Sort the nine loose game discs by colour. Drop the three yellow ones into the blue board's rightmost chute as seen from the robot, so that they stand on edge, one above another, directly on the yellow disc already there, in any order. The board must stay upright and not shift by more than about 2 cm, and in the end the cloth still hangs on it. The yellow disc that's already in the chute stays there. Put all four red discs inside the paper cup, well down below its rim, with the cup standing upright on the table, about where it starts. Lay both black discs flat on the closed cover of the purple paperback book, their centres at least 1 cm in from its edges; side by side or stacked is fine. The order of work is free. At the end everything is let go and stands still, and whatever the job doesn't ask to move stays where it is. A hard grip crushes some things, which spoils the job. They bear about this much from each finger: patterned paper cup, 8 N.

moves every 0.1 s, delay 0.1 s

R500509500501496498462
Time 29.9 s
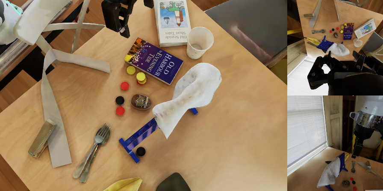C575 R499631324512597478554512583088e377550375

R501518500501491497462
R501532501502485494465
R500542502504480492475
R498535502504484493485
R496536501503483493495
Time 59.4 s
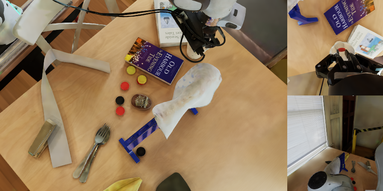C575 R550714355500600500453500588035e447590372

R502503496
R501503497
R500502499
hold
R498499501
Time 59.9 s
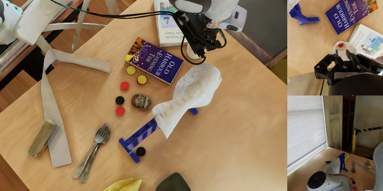C575 R551715354500600500453501588039e448591372

R498499501
R499499501
R498487501
R497475500
R494456500
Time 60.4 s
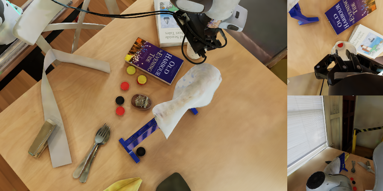C575 R551714354499600500453500588039e447591372

R490439499501500499500
R475448494504498495500
R459464490507495492500
R449483489508494491500
R443499490510493489500
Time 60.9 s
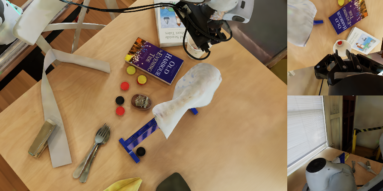C575 R549700352503600502451499587039e441582369

R441507492511492487500
R443509494511492487500e461464474
R443509491511492486500e463469471
R444508488511492486500
R447506486509492486500
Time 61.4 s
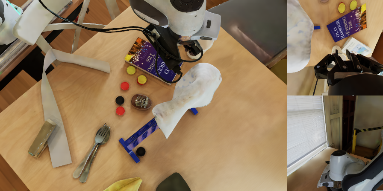C575 R533704347515597518442494581039e432572360

R448508482508492486511
R449510480508492486511
R453511480507493487509
R454513476506493487500
R455515475506493487500
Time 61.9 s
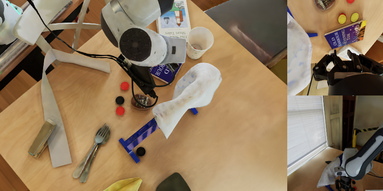C575 R519710340527590534433493574051e426569348

R458516477506493488500
R459519478508493488500
R464522480508493489500
R468522483507494490500
R474520488506495492500
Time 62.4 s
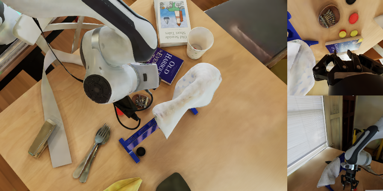C575 R507715330537581546426496567051e421571337

R483520494505496493500
R490518498504497493500
R494518500503498494500
R495517500502498495500
R495516500502499496500
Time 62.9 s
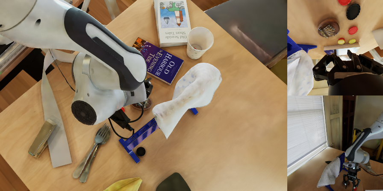C575 R501721327540575553421498562051e421576329

R495514499502499496500e499512483
R495513499502500496500e498512483
R494513499502499496500
R493512499501499497500
R494510500
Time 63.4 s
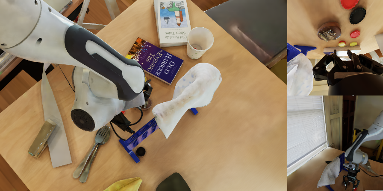C575 R501725326542571556420499560051e421579324

R494507501
R494505502
R494504502
R493504502
R493504502
